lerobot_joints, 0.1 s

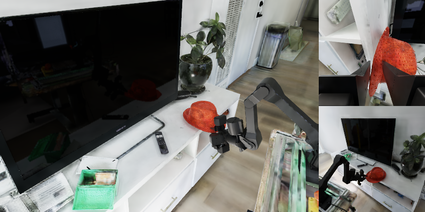R joints -15 150 43 83 25 -81, 404 -183 243, 70 -61 -37, 29 -23 93, 22. Camera 345 737 944, 31 -79 -54, -93 -38 2
{"j1.pos": -14.9, "j2.pos": 150.0, "j3.pos": 42.6, "j4.pos": 83.3, "j5.pos": 24.5, "j6.pos": -80.8, "grip.pos": 26}

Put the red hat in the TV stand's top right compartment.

{"j1.pos": -15.0, "j2.pos": 148.3, "j3.pos": 41.6, "j4.pos": 84.4, "j5.pos": 24.7, "j6.pos": -81.4, "grip.pos": 19}
